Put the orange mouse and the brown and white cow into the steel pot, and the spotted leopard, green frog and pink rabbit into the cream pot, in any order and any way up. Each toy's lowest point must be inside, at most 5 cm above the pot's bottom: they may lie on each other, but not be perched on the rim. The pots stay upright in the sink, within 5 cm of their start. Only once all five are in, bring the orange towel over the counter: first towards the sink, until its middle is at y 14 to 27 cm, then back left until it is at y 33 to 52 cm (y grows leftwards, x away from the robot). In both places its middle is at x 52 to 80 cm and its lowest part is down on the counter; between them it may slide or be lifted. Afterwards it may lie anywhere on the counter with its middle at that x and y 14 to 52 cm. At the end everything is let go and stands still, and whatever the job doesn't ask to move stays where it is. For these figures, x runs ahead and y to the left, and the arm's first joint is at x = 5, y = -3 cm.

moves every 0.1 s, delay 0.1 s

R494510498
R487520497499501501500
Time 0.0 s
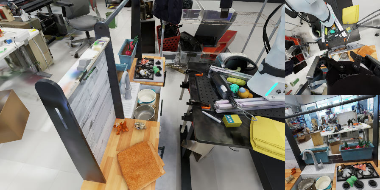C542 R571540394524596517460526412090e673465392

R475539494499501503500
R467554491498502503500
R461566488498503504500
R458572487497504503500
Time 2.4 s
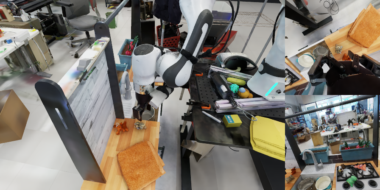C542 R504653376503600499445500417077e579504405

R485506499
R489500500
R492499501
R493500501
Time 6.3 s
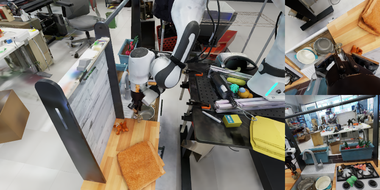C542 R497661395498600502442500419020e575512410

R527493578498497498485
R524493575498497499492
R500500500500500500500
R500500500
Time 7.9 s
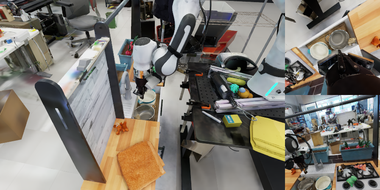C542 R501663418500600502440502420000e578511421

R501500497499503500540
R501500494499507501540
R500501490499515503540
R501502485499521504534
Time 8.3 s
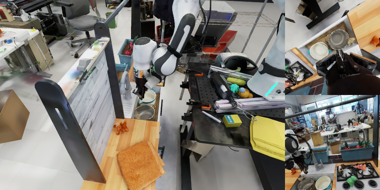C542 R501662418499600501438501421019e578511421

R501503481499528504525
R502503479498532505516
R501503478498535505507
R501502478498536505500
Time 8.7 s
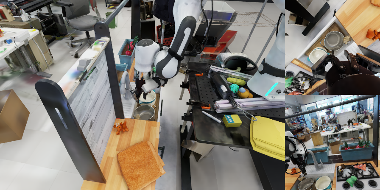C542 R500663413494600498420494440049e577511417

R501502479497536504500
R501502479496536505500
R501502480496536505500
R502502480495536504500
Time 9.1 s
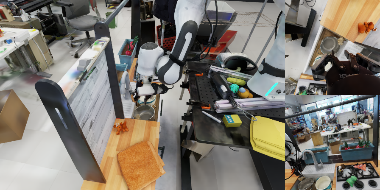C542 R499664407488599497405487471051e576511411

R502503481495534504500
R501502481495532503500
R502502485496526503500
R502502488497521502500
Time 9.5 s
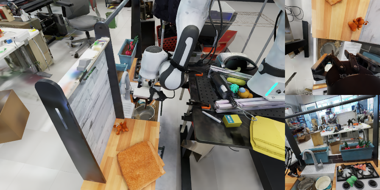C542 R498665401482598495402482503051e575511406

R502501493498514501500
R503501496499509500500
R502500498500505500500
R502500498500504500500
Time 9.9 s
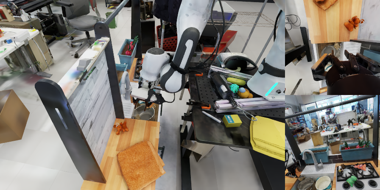C542 R498665400480598495403481516051e575512404

R503500497500503500500
R503501497500503499500
R503500497
R502500497
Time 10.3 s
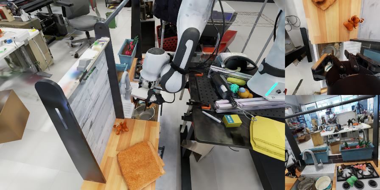C542 R499665399480598495403481518051e575512404

R501500498
hold
hold
hold
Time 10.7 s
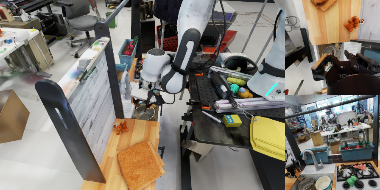C542 R499665399480598496404481519051e575512403

hold
hold
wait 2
R500504501500503499500
R499509501499507497500
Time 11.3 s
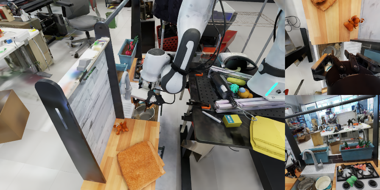C542 R499665399480598496404481519051e575512403

R497519502498513495495
R494527501498518494495
R490534500498516495495
R487538498499513496500
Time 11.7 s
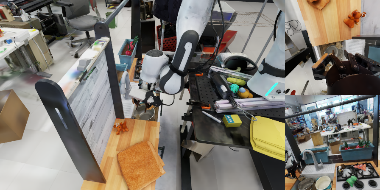C542 R500669400484599497406486531045e574514402

R488536497499508498500
R488533498499505499500
R489527499
R489522500
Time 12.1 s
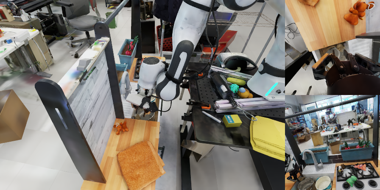C542 R499677400486599498408488538044e572521400

R489518499
R490516499
R492513499
R493511499
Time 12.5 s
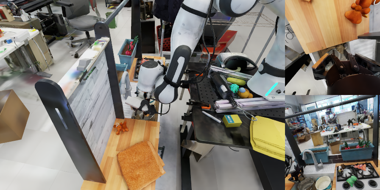C542 R498681400486599498408488538044e571526400

R494509499499501499460
R494507499499501499460
R494506499499501499460
R495506499499501499470
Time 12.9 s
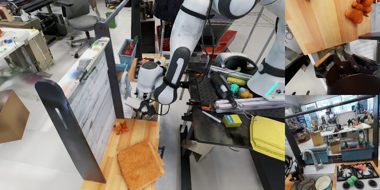C542 R497682400486599498408488538025e570527400

R496506499499501500480
R496505499499501500481
R497504499500500500481
R499503498
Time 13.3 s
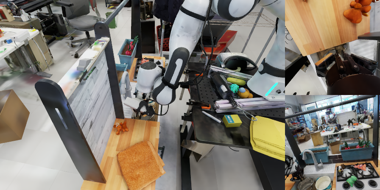C542 R496683400487599497409489539020e570528400

R500502499
hold
hold
hold
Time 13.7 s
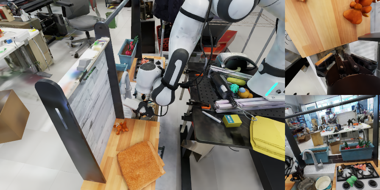C542 R496684399487599497409489540020e570529400

hold
R502494502
R503490503
R504484504
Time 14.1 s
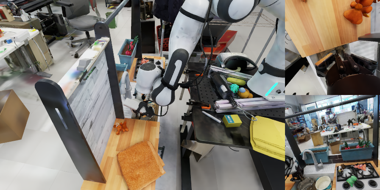C542 R496684399487599497409489539020e570529400

R504479505
R506471505
R508465505
R509457504
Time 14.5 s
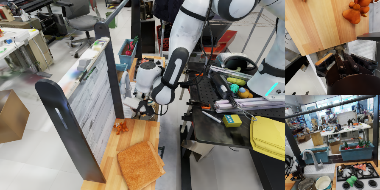C542 R496682400486599498408488538019e570527400

R511452503
R511451502
R511452502
R509461501
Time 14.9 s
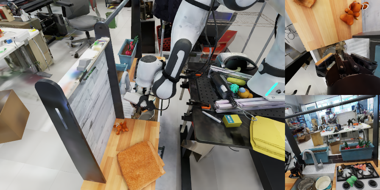C542 R497674401487599498408489539019e572520400

R509471501
R510481501
R511488501
R511490500
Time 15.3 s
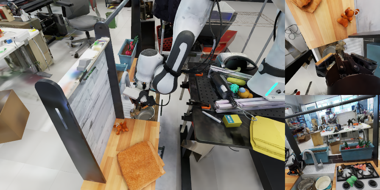C542 R496668401486599497409488539019e574514400

R508490500
R505491500
R502494500
R500497500
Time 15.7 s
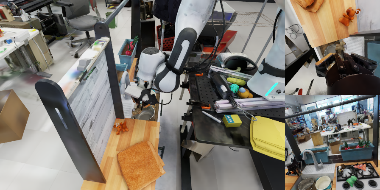C542 R499665401487599497409489539019e575512400

hold
R499502500
R498503500
R498503500
R498503500
R498503500
R498503500
R498503500
R498503500
R501502510
R503502520500499499490
R508501536501498499490
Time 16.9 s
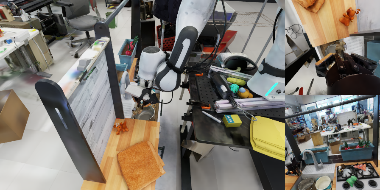C542 R500665402487599498408489538019e575511401

R512500548501497498490
R515499554501496497490
R517497555501495497490
R519495554501495496490
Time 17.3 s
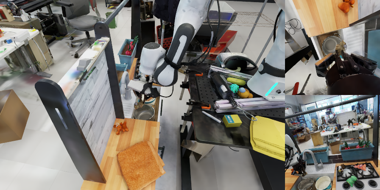C542 R502666415488599499407489536019e575511407

R520494552501495496490
R520493550501494496490
R520491550500494496490
R520494548500494496490
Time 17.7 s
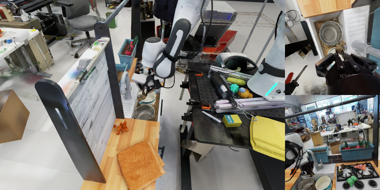C542 R506666432491600501406491532019e576511415

R520497548500495496490
R517509539500495496490
R513520531500496497490
R507533518500497498490
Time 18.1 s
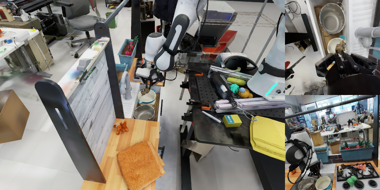C542 R512667446493600501404493528019e578512423

R501544509500497498490
R496548503
R493549502
R491540503
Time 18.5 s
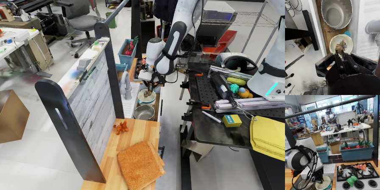C542 R515677449497600500404497527019e576519426

R489532503
R488521503501499503490
R489512503501499503490
R490507503500499503521
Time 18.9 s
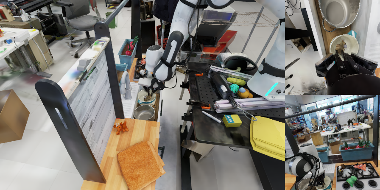C542 R515686449498600501404497526019e574527426

R491504502500499502521
R492503502500499502521
R493503501500499502511
R494503501
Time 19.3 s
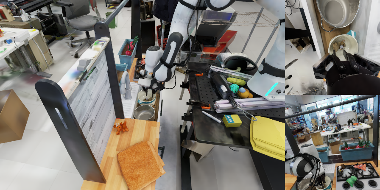C542 R514687450497600501404497526039e574528426

R495503501
R497502501
R498501501
hold
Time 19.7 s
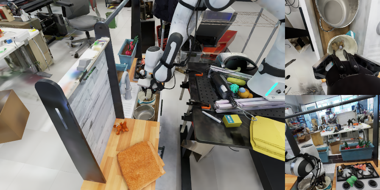C542 R513688450496600501403496525040e574529427

hold
hold
hold
hold
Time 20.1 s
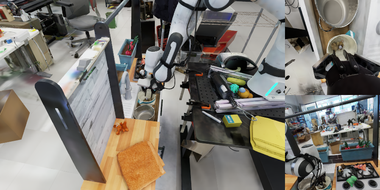C542 R512688450495600500403495525040e574529428

hold
hold
R501488500
R501478500
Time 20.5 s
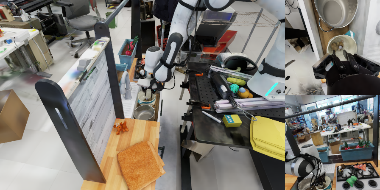C542 R512688450495600500403495526040e574529428

R501455500
R503435499
R508418499
R515408498499500497500
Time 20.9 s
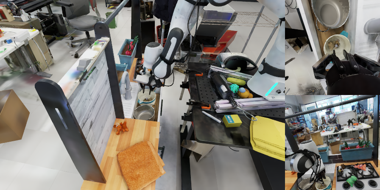C542 R509679451492600501404492526040e576523428

R525416515499498495505
R533428533499495494505
R540452554499492493509
R543472567499490493505
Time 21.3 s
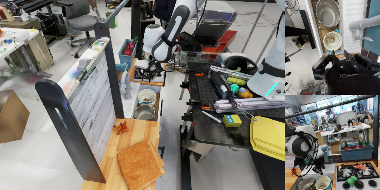C542 R509657457492600502403492525045e582507428

R542487573498489494509
R538495573498488494505
R531497569498488495510
R523498566497487495505
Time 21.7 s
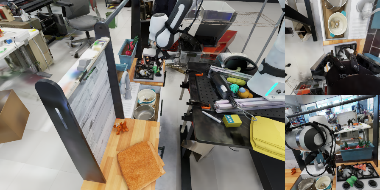C542 R520653481496600503402496517056e589503438

R515500553497489496507
R510502542497490497500
R504503522497493497500
R500504507497494498500
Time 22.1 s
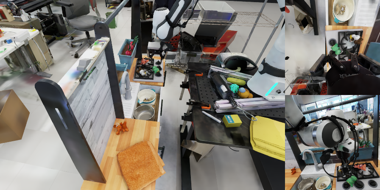C542 R526652499498600503401498510063e592505446

R498503498497495498500
R498502495497496498500
R500500496497496498500
R502500497497496498500
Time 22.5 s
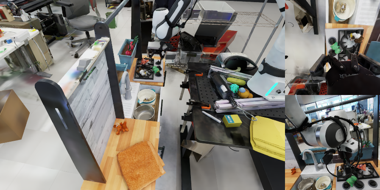C542 R526653500499600502400499508063e593507447

R501499498498497498500
hold
hold
hold
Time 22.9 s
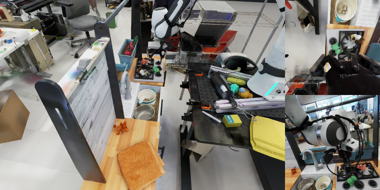C542 R526652500501600500400501505063e592507447

hold
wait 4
R502507502500498501500
R505514505500494501500
R506527507500492501505
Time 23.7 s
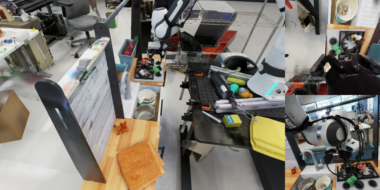C542 R526653500501600500400501504063e592508448

R506538510500491501505
R502543509501493502500
R498544508502496502500
R495536506502498502500
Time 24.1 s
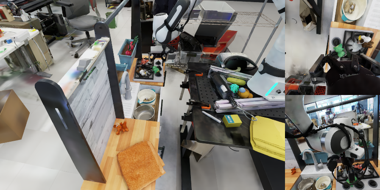C542 R530662501502600498400502497068e592513451

R493528505503498502500
R493519505503498502500
R494513506503499502500
R495508506503499502500
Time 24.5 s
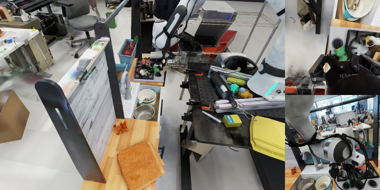C542 R530671501502600497400502496068e590520453

R495506505503499502500
R496505505503499502460
R497505504503499502460
R498506503502499502460
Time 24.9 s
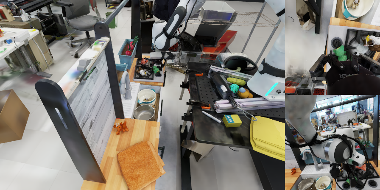C542 R528671501501600498400501496059e590521453

R501507502502499501460
R501504502502499501460
R503504502502499501460
R503504502502499501460
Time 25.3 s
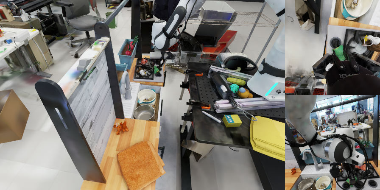C542 R527671501501600498400501496040e590522453

R503504502502499501460
R503504502
R503504502
R503504502
R503504502
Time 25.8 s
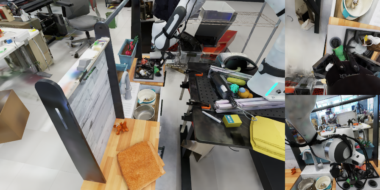C542 R527671502500600498400500495039e590522453

R504504501
R504504500
R504504500
R504504499
